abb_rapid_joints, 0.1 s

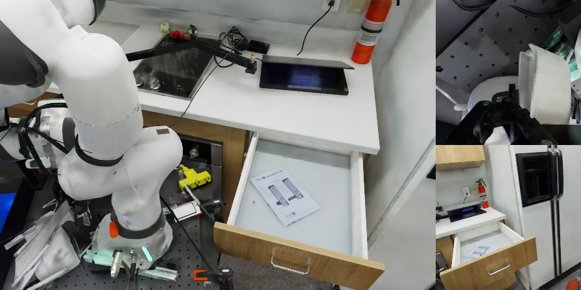R joints 111 -10 39 -173 50 137 -127, -213 57 75, -2 -49 -87, 77 -56 30, 54. Camera 168 -452 875, 5 70 -72, 100 -7 0
MoveAbsJ [111.2,-10.3,38.8,-172.6,49.6,136.5,-126.5], vmax, fine, tool0;
g_MoveTo 54.2;

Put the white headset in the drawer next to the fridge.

MoveAbsJ [111.1,-10.3,38.6,-172.7,49.4,136.5,-126.6], vmax, fine, tool0;
g_MoveTo 13.2;
